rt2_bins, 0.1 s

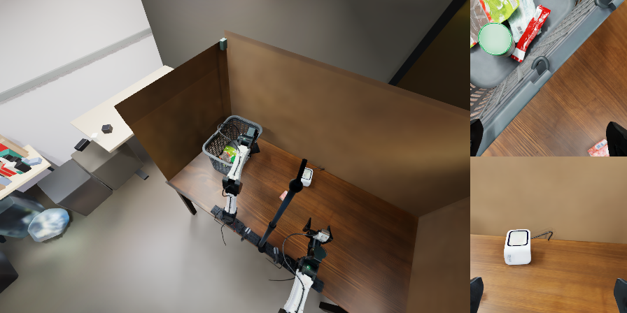R 243 -217 203, 99 17 1, 17 -99 -2, 104. L 362 354 318, 36 15 -92, 71 -68 17, 93. Camera -250 27 1274, 46 33 -82, 58 -82 0

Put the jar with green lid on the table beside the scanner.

0 128 128 128 128 128 128 0 128 147 115 120 133 145 25
